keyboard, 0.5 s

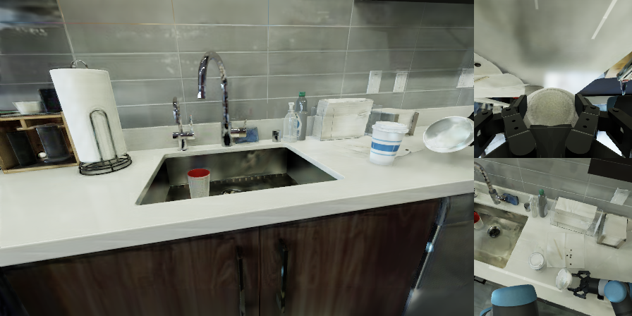R 684 167 581, -85 50 -17, 20 -1 -98, 62. Camera 239, -1 33 94, 100 4 0

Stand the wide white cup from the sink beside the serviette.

> f11 x14
